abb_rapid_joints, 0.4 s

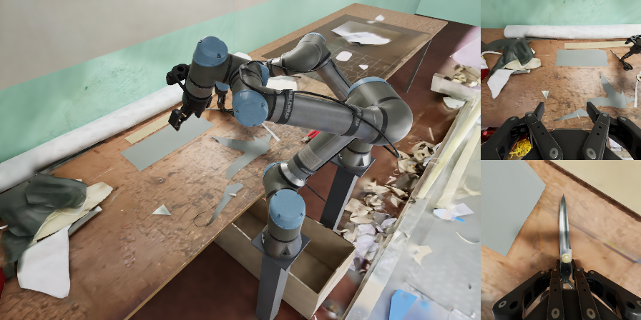R joints -71 -138 -65 -68 91 -14, 771 -170 20, -1 0 -100, 54 -84 -1, 24. L joints -45 -55 -110 -84 73 40, 375 375 413, 46 1 -89, 2 -100 0, 88. Camera -257 819 962, 48 -54 -69, -75 -67 0
T_ROB_R: MoveAbsJ [-70.6,-138.5,-65.2,-68.1,90.6,-13.9], vmax, fine, tool0;
T_ROB_R: g_MoveTo 23.7;
T_ROB_L: MoveAbsJ [-45.0,-55.0,-110.4,-84.5,72.9,40.5], vmax, fine, tool0;
T_ROB_L: g_MoveTo 87.6;

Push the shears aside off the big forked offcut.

T_ROB_R: MoveAbsJ [-70.7,-138.0,-64.9,-68.9,90.6,-13.9], vmax, fine, tool0;
T_ROB_R: g_MoveTo 64.9;
